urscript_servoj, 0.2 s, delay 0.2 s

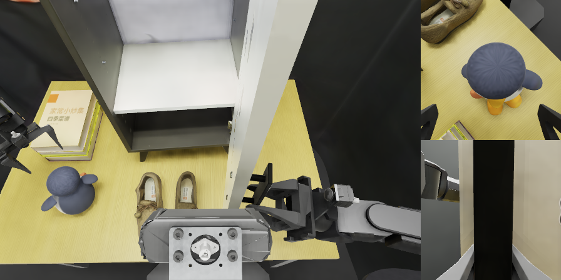R joints -37 67 78 -138 -47 10 -30, 191 -76 491, 13 93 34, 99 -13 0, 30. L joints 81 -56 -116 56 -45 -38 82, 390 472 250, -36 -43 -83, -76 65 -1, 98. Camera 61 -1 886, 52 -1 -85, -1 -100 1
servoj([-0.6534, 1.1765, 1.3665, -2.4152, -0.8226, 0.1674, -0.5196]) # right
rq_move(178) # right
servoj([1.4076, -0.9739, -2.0318, 0.9792, -0.7858, -0.6623, 1.4352]) # left
rq_move(5) # left

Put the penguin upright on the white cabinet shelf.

servoj([-0.6509, 1.1731, 1.3676, -2.4112, -0.8201, 0.1629, -0.5192]) # right
rq_move(255) # right
servoj([1.3165, -0.9964, -2.0061, 1.0618, -0.7188, -0.6766, 1.3134]) # left
rq_move(0) # left
